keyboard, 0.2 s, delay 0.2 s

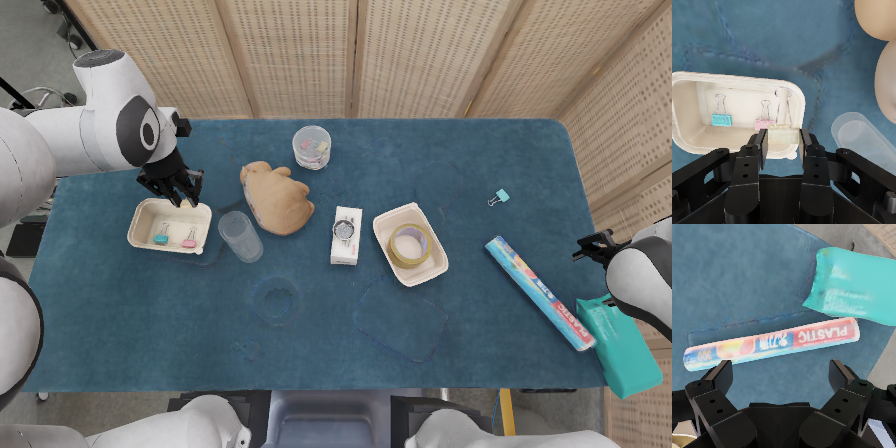R 494 682 159, 0 100 0, 41 0 -91, 85. L -329 717 342, 4 97 -23, 100 -4 -1, 28. Camera 856, 0 93 37, 100 0 0

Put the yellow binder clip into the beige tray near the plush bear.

L> a11 f9 s5 e1 x28
